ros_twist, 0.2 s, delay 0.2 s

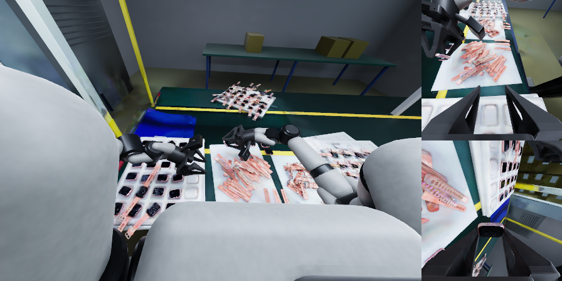R 495 -29 124, 21 81 -54, 0 55 83, 43. L 346 70 139, -1 -83 -56, -100 -1 4, 49. Base. Camera 60 56 567, 70 -2 -71, 1 -100 4

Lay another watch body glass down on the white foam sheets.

right_twist: {linear: {x: 0.059, y: -0.015, z: -0.027}, angular: {x: -0.34, y: 0.00, z: -0.02}}
right_gripper: {position: 0.032}
left_twist: {linear: {x: -0.057, y: 0.019, z: -0.002}, angular: {x: 0.35, y: 0.01, z: 0.01}}
left_gripper: {position: 0.050}
cmd_vel: {linear: {x: 0.000, y: 0.000}, angular: {z: 0.00}}
